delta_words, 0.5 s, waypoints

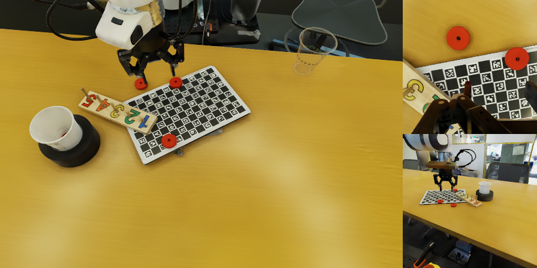R -101 461 390, 3 100 2, 95 -4 32, 64. Camera 543, 1 90 45, 100 -1 0

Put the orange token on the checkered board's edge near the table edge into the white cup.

R right 34 down 57 away 36 tipnear 2 ccw 2 tipleft 2
